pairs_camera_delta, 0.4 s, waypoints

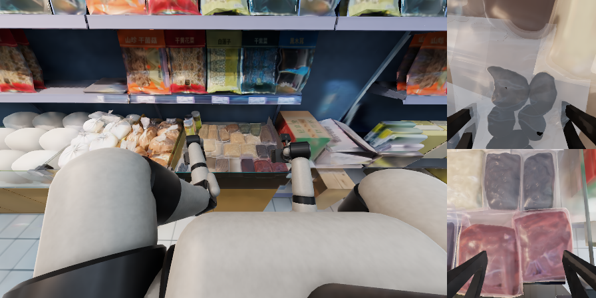R 301 45 687, 0 16 99, 100 1 0, 75. L -175 78 799, -9 45 89, 96 -20 19, 80. Base. Camera 644, 0 -70 -72

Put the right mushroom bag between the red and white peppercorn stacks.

R: position x=-1 y=+0 z=+0 rotation rx=+0.0 ry=+0.2 rz=+0.0 grip=-1 | L: position x=+0 y=-1 z=+0 rotation rx=+0.3 ry=+0.3 rz=-0.1 grip=-10 | base forward=+0 left=+0 turn_left=+0.0
